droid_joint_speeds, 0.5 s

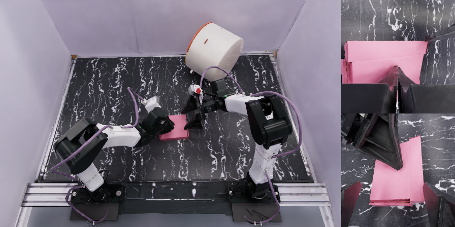R joints 19 109 60 -7 -74 -41, 305 -42 88, -16 96 -25, 97 10 -24, 91. L joints -47 96 41 16 -16 -56, 297 18 57, 73 -36 -58, 5 -82 57, 0. Camera -194 11 966, 51 1 -86, 0 -100 -1

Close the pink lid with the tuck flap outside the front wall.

[0.07, 0.03, -0.04, 0.24, 0.04, 0.18, 0.01, 0.00, 0.00, -0.01, 0.00, 0.00, 0.00, 1.00]
